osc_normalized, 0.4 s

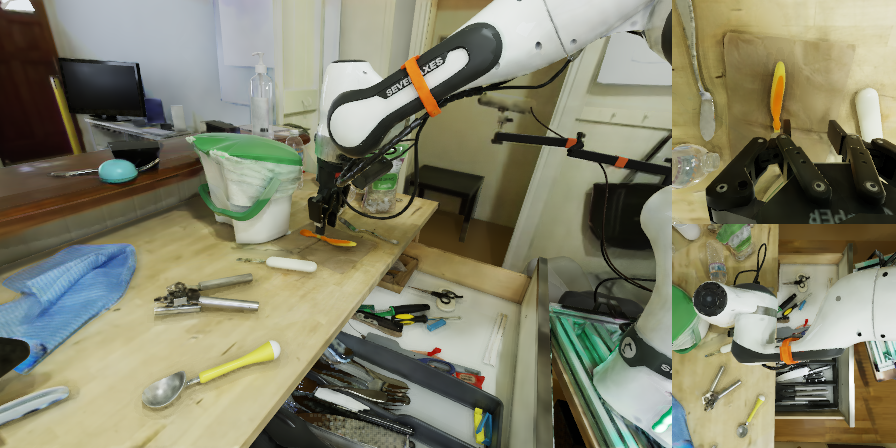R 639 -119 68, 10 -5 -99, 29 96 -2, 47. Camera 470 524 410, 20 -87 -45, -97 -25 5

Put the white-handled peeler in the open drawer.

[0.216, 0.360, -0.068, -0.044, 0.115, 0.379, -0.04]
